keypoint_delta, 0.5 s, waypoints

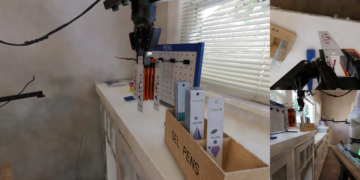R 25 36 472, 0 100 -3, -51 2 86, 33. Camera 272, 0 27 96, 100 0 0

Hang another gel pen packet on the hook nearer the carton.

R502501502493501520508499495
